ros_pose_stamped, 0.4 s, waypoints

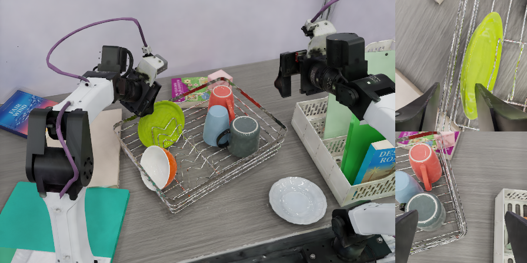R 323 -266 299, 92 9 -37, 10 -100 0, 92. L 471 87 158, 48 -59 -64, -84 -53 -13, 36. Camera -348 148 890, 67 -17 -72, -24 -97 0
right_pose: {position: {x: 0.3225, y: -0.2658, z: 0.2990}, orientation: {x: -0.827, y: -0.040, z: -0.560, w: 0.027}}
right_gripper: {position: 0.0922}
left_pose: {position: {x: 0.4708, y: 0.0866, z: 0.1584}, orientation: {x: 0.781, y: -0.461, z: 0.395, w: 0.148}}
left_gripper: {position: 0.0362}

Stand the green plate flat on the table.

right_pose: {position: {x: 0.3222, y: -0.2655, z: 0.2987}, orientation: {x: -0.825, y: -0.041, z: -0.563, w: 0.026}}
left_pose: {position: {x: 0.4660, y: 0.0847, z: 0.1445}, orientation: {x: 0.790, y: -0.458, z: 0.381, w: 0.147}}
left_gripper: {position: 0.0365}
